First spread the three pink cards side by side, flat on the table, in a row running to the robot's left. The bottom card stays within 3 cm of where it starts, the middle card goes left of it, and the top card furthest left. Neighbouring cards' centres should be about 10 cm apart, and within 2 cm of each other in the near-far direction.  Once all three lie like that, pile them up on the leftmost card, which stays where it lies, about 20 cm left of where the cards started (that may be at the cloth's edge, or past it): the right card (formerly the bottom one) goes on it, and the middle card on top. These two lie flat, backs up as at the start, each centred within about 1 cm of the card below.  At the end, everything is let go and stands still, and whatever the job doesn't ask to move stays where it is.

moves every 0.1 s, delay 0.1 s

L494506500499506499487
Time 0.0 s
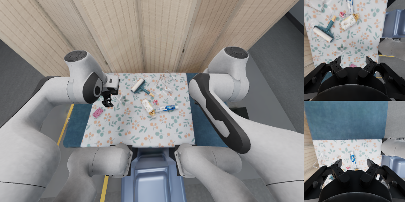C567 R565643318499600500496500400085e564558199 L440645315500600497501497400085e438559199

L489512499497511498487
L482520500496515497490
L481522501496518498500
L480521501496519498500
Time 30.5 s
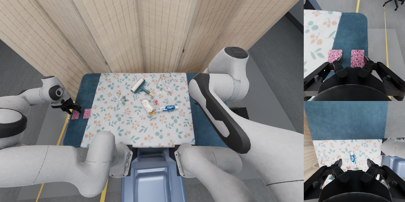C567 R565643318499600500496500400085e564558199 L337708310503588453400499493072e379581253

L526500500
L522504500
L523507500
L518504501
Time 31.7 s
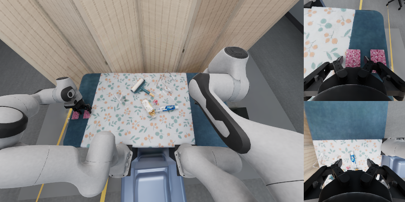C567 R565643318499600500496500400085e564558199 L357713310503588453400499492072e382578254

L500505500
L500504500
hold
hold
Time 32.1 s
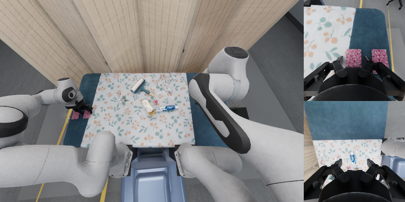C567 R565643318499600500496500400085e564558199 L357714310503588453400500492072e381579254

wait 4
L500499500
L501499500499500500481
L501499500499500500481
L500500501500500500485
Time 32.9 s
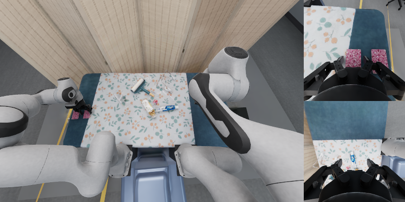C567 R565643318499600500496500400085e564558199 L357714310503588453400499493065e381579254

L500500500500500500493
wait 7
L500497500
L500493500
L494485500500500500472
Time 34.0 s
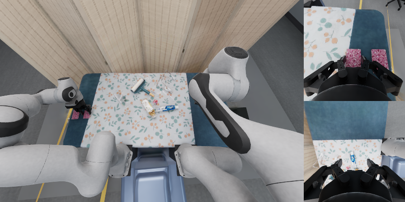C567 R565643318499600500496500400085e564558199 L357714310503588453400499493053e382578254

L487479499500500500472
L489485499500500500473
L496495500500500500473
L502502501500500500473
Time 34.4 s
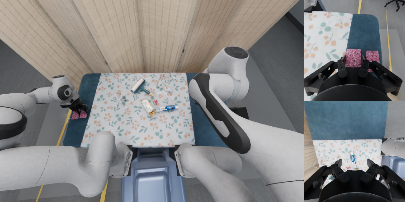C567 R565643318499600500496500400085e564558199 L353708310502588453400499493052e384576253

hold
L498499501
L498499501
hold
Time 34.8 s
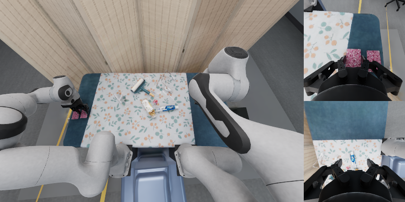C567 R565643318499600500496500400085e564558199 L354708310502588453400499493052e384576253

hold
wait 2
L487495499
L473491499
L463494498
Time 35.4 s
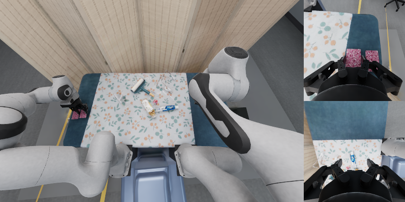C567 R565643318499600500496500400085e564558199 L351707310502588453400498493052e383576253

L467501498
L475505499
L480502500
L485499501
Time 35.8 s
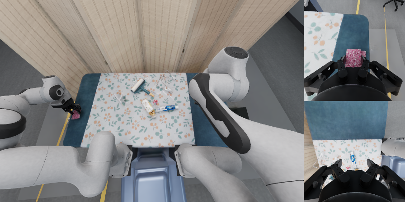C567 R565643318499600500496500400085e564558199 L338707309502588453400499493052e380580252

L490504500
L493509500
L494509500
L494507501
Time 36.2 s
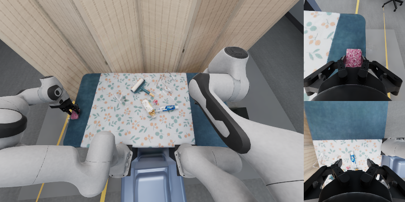C567 R565643318499600500496500400085e564558199 L335708309502588453400499493052e378582253

L495505500
L496506500
L497507500
L498507501
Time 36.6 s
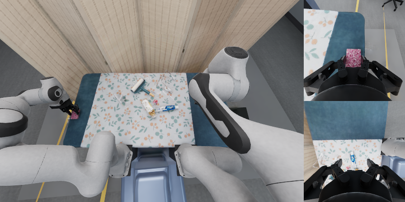C567 R565643318499600500496500400085e564558199 L333710309502588453400499493052e377584253

L500504501500500500520
L500501501500499500520
L499500500500500500520
L499500500500500500513
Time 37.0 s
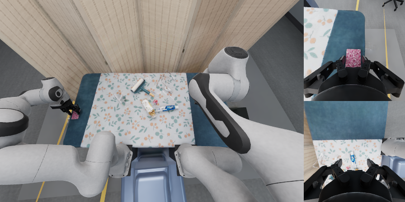C567 R565643318499600500496500400085e564558199 L333712309502588453400499493063e376585254

L500500500501500499505
hold
hold
hold
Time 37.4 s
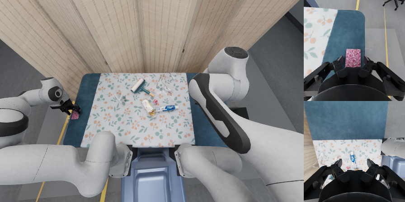C567 R565643318499600500496500400085e564558199 L333712309503588453400499492072e376585254

hold
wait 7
L500488500500500500513
L500475500500500500513
L500456499499500500510
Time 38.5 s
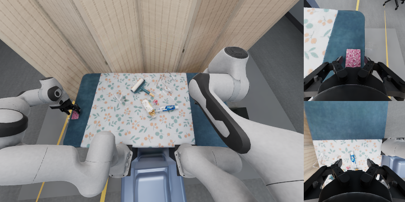C567 R565643318499600500496500400085e564558199 L333709309503589454400499492079e377583253

L501447499
L501447499
L501451499
L501474499
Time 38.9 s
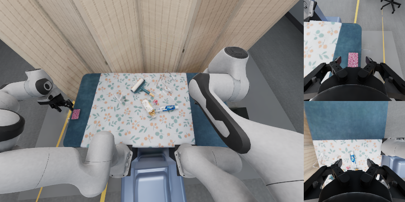C567 R565643318499600500496500400085e564558199 L332689309503588453400499493085e385574251

L501493500
L501505500
L499503500
L498499501
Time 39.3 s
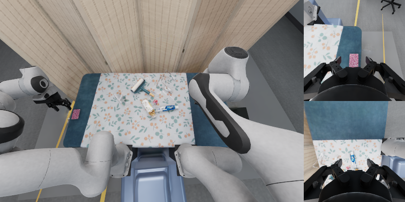C567 R565643318499600500496500400085e564558199 L333685309503588453400500492085e387572250

hold
hold
hold
hold
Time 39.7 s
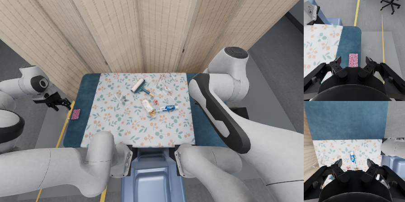C567 R565643318499600500496500400085e564558199 L333684309503588453400499493085e387572250

hold
hold
hold
hold
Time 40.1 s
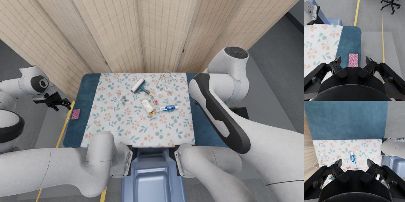C567 R565643318499600500496500400085e564558199 L333684309503588453400499492085e387572250

hold
hold
hold
hold
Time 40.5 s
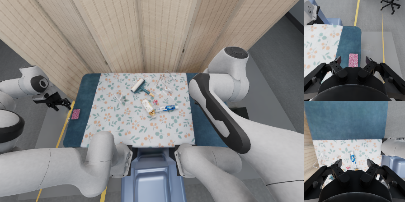C567 R565643318499600500496500400085e564558199 L333684309503588453400499492085e387572250

hold
hold
hold
hold
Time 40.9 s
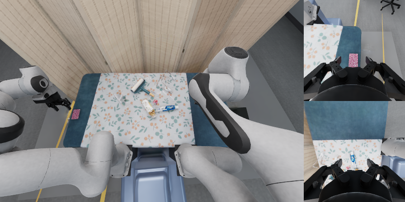C567 R565643318499600500496500400085e564558199 L333684309503588453400499492085e387572250

done
